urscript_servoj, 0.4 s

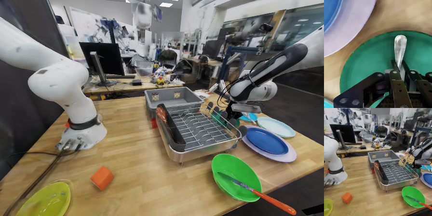R joints 7 53 -10 -96 17 148 11, 654 -36 18, 0 0 -100, 43 90 0, 9. Camera 272 552 469, 80 -25 -55, -28 -96 2
servoj([0.1172, 0.9295, -0.1784, -1.6794, 0.2915, 2.5867, 0.1863])
rq_move(228)

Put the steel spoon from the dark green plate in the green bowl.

servoj([0.1229, 0.8963, -0.1843, -1.7064, 0.2873, 2.5790, 0.1879])
rq_move(255)
